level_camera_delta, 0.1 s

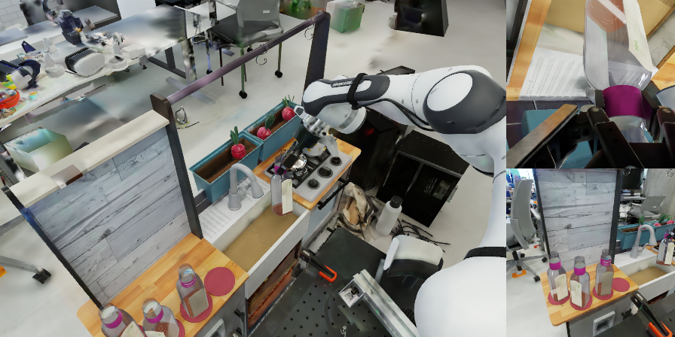R 93 770 763, -54 80 -25, -20 -41 -89, 39. Camera 919, 0 71 71, 100 0 0

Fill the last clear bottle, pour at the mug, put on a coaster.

R537459528507502472461
